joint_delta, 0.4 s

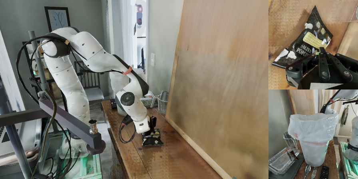R joints 7 -15 -37 -160 56 156 -19, 404 -160 56, 50 28 -82, 71 40 58, 0. Camera 77 -878 635, 26 89 -37, 96 -28 0

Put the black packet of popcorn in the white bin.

R514513488497533505466501
